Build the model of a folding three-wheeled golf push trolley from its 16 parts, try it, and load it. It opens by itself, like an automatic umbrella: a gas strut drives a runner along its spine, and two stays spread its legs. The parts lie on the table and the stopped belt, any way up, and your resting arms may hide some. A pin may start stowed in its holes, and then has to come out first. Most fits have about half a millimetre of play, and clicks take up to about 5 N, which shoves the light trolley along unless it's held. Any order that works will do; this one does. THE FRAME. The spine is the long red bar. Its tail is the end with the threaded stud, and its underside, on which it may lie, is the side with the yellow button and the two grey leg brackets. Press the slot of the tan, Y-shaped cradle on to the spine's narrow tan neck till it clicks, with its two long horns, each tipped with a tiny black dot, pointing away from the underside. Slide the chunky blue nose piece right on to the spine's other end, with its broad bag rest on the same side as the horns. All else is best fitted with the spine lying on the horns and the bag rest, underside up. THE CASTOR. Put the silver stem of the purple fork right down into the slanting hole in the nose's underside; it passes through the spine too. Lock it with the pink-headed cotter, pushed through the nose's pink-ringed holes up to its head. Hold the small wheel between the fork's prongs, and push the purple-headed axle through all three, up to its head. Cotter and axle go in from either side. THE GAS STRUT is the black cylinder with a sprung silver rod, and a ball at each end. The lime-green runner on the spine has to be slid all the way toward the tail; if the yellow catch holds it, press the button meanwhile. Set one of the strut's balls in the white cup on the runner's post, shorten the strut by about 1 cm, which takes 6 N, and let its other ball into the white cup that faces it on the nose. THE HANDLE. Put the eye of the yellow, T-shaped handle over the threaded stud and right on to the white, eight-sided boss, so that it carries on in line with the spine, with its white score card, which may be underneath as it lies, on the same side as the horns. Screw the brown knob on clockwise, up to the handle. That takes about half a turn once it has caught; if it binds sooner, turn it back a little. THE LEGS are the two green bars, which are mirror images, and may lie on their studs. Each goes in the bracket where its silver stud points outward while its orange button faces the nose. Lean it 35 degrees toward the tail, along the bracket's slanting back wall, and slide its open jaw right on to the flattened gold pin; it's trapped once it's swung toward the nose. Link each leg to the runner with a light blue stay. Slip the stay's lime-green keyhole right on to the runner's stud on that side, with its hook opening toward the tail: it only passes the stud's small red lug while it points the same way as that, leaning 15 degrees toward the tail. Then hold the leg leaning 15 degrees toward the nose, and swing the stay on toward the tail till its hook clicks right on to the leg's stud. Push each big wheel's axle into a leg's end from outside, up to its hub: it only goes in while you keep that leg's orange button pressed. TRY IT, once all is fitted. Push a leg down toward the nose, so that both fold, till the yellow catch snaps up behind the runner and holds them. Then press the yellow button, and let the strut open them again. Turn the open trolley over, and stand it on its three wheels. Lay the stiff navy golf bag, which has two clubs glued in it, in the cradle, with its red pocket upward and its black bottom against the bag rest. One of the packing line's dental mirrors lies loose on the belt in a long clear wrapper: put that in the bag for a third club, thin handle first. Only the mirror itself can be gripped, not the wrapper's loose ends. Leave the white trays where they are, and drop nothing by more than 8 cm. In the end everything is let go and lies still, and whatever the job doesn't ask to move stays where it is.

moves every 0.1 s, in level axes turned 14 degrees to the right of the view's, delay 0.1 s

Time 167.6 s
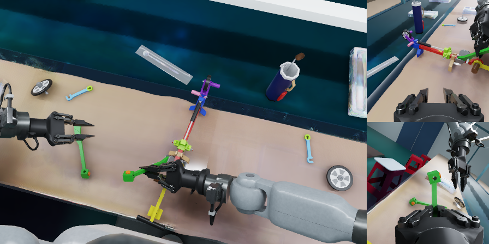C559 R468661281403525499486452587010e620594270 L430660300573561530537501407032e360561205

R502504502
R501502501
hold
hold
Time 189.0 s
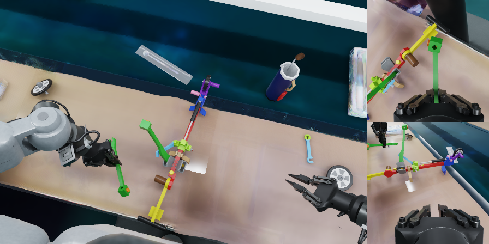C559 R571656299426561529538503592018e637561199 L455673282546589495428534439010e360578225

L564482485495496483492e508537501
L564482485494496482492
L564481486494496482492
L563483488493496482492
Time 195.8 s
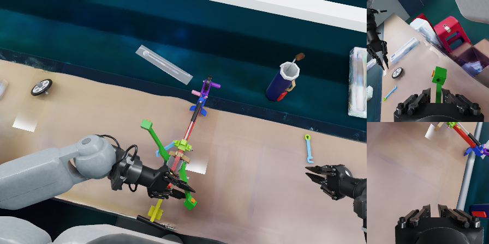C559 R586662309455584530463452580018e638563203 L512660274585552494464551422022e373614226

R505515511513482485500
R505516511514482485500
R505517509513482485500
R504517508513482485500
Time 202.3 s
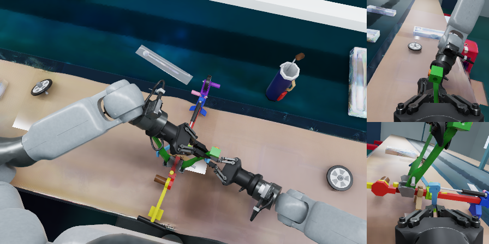C559 R509682306410529532526479594009e630590255 L517656299583554486498478403010e387621255

R499498501
R499498501
R499498501
R499498501
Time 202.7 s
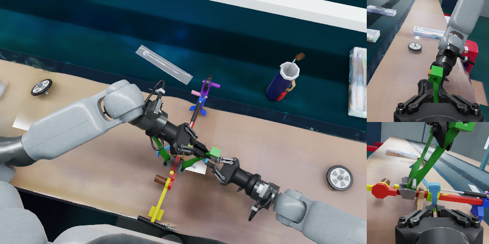C559 R508682305410529531526479594009e629590256 L517656299583554486498478403010e387621255

hold
hold
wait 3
R498500502
R496500503
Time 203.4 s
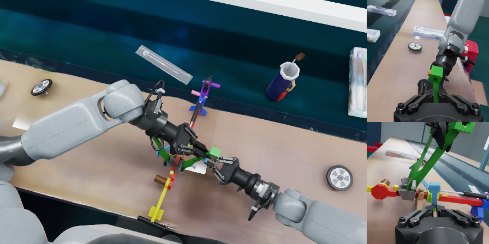C559 R508682306410529532526479594009e629590256 L517656299583554486498477403010e387620256

R495499502
R497499501
hold
hold
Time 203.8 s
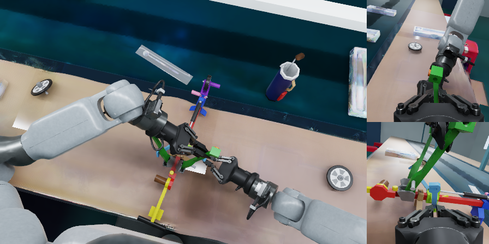C559 R506681306410529532526479594009e629590257 L517656299583554486498477403010e387620256

hold
R499499501500499499492
R498499501
R497498501
R497499500
R496498500
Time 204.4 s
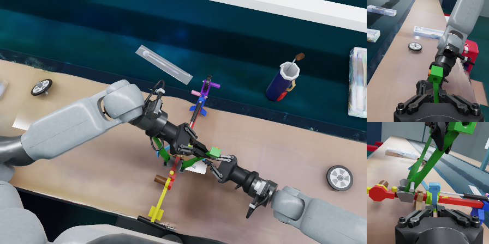C559 R506681306410529531526479594009e629590257 L517656299583554486498477403010e387620256

R496498501
R495497501
R494497501e500504497
R495497501e500504496
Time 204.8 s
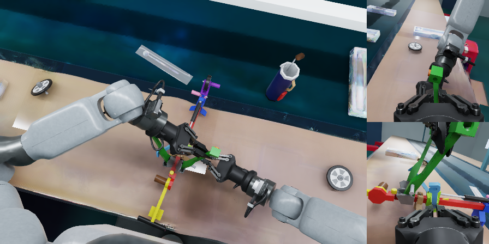C559 R504680307410530531525479594009e629590257 L517656300583554486498478403010e387620256

R497498501
R497499500
R498499500
hold
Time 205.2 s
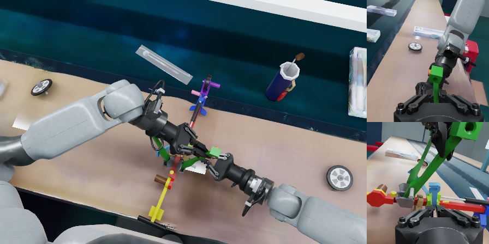C559 R502680307410529531525479594009e629592257 L517656300583554486498478403010e387620256

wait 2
R499500500504502500492
R499500499509504499492
R499501497512506499492
R499501496513507499492
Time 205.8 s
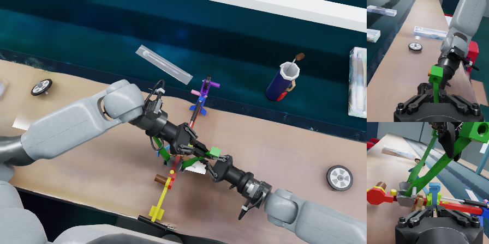C559 R502680307411527537529470591009e628593256 L517656300583554486498478403010e387620256

R499502496512507499492
R498502496511506499492
R498502497508505499492
R499501498506503499492
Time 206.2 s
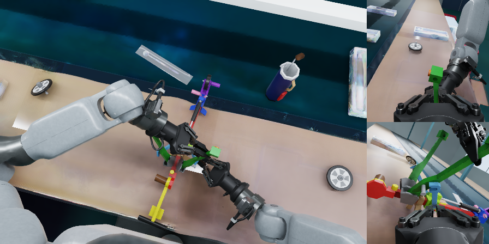C559 R502680306416521550536454581009e627598254 L517656300583554486498478403010e387620256

R499501498503501500492
hold
hold
hold
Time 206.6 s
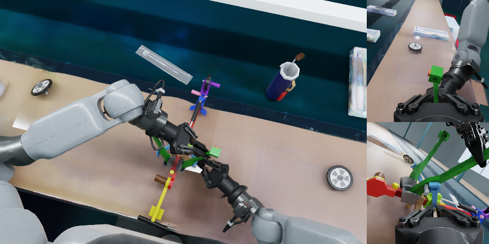C559 R502680306417520552538451578009e626601254 L517656300583554486498478403010e387620256

hold
R499501499504502499492
R499501499508504498492
R499502498510505498492
R499502498511506498492
R498502498508505499492
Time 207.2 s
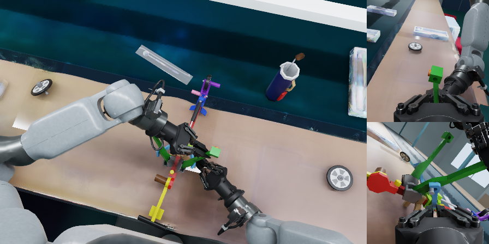C559 R502681305421515559541440569009e625604254 L517656300583554486498478403010e387620256

R498502499505503500492
R499501499503501500492
hold
hold
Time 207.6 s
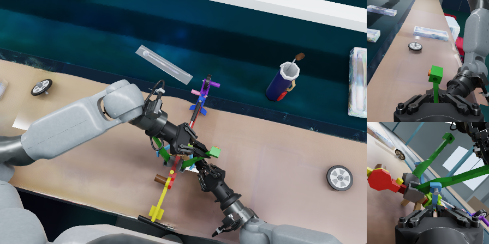C559 R501681305423511563543436563009e623608254 L517656300583554486498478403010e387620256

hold
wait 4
R500501500500500500514
R500501500500500500510
R500501500500500500507
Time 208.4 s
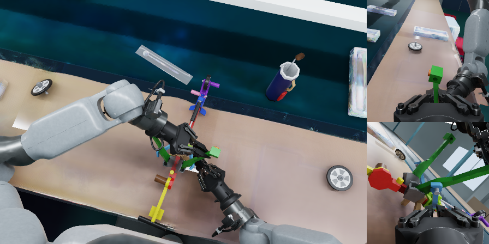C559 R501681305423511563543436563014e622608254 L517656300583554486498478403010e387620256

hold
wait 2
R509499494
R516498487
R523498482
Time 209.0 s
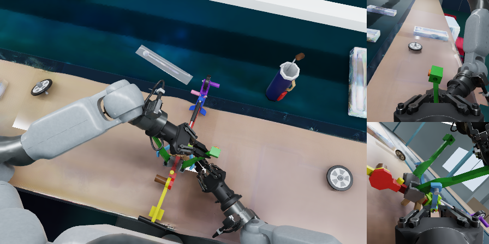C559 R503681304423510563543435563018e623607253 L517656300583554486498478403010e387620256

R525498481
R540498485493501497500
R554499488486501496500
R568496499485502495500
